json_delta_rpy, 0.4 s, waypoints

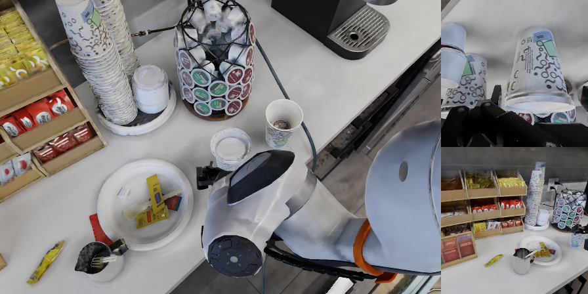R 508 21 118, 50 -46 -73, 66 75 -3, 88. Camera 294 238 805, 35 -29 -89, -65 -76 0

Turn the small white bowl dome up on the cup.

{"arm": {"position": {"x": 6.1, "y": -11.1, "z": 8.3}, "rotation": {"roll": -21.7, "pitch": -25.3, "yaw": 13.0}}}
